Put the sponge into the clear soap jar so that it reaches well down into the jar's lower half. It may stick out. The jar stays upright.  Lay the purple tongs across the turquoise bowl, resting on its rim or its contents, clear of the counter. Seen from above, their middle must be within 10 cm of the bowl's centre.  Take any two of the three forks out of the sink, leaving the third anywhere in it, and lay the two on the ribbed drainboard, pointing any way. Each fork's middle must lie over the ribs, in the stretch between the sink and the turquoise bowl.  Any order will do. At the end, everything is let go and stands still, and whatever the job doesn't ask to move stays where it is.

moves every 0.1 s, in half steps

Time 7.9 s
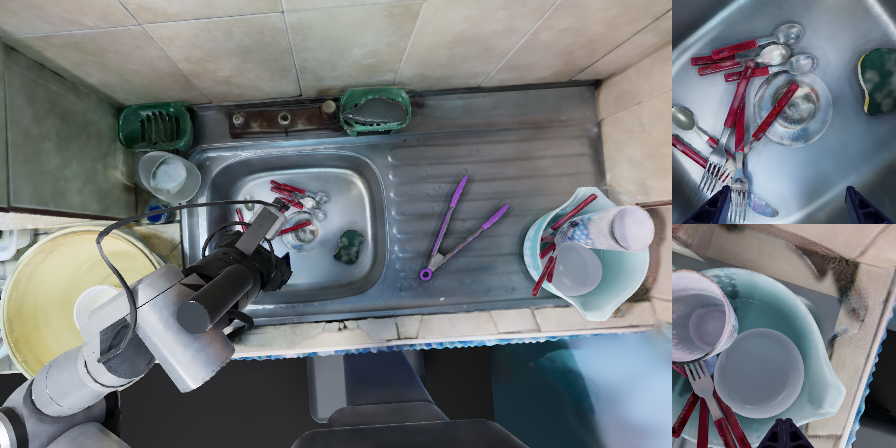C587 R633626230531594513540500409007e638547164 L475656250522592531583500444061e412609193

R439534521497484503510
R442532521499486502515
R442534521499486502514
R442534521499484502508
R442534521499484502515
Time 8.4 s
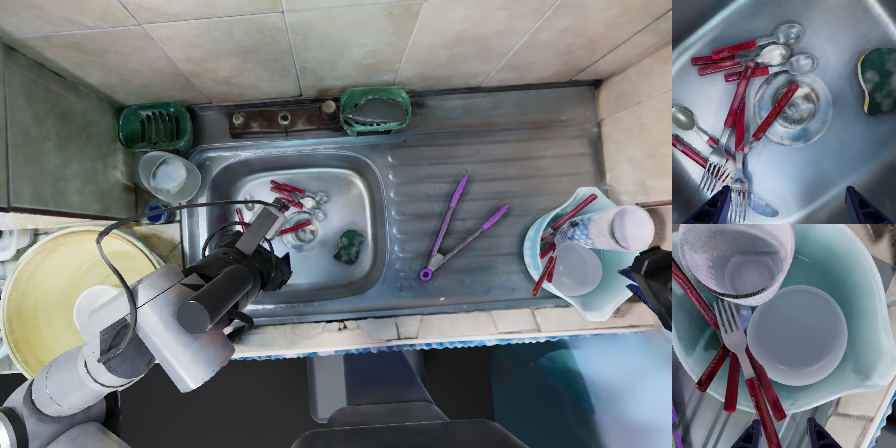C587 R618635236528595516551500414028e643554179 L475656250522592531583500444061e412609193

R442534521499486502515
R442534521499486502509
R442534521499486502515
R439536521499486502514
R442534521499486502508
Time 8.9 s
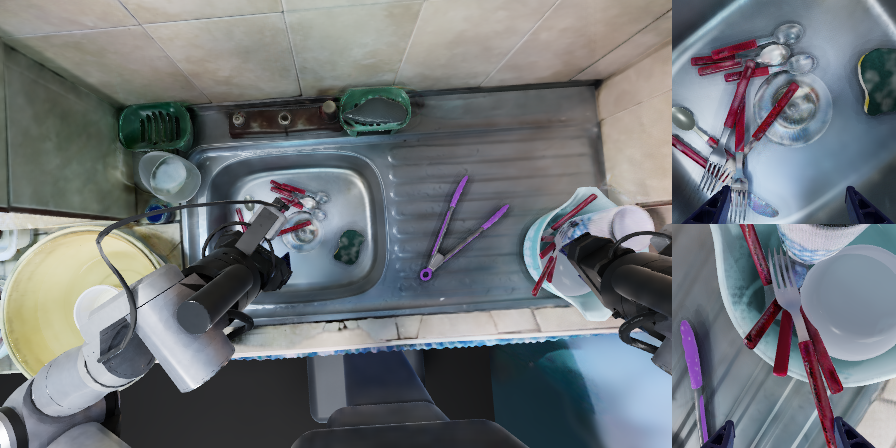C587 R603644242524595518561500421053e643568198 L475656250522592531583500444061e412609193

R443536519497486503515
R445538521499486502515
R449536519499486502509
R450540517497486500509
R450544520497488500508
